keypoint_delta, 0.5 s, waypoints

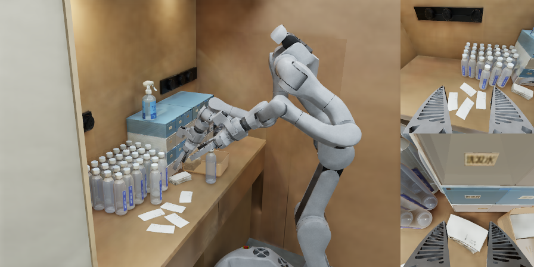R -112 900 1987, -43 88 19, 41 0 91, 92. L -16 655 1562, -78 59 22, 27 1 96, 104. Camera 991, 0 34 94, 100 0 0

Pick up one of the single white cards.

R500500500498500496502500504 L447474532584557489537547539
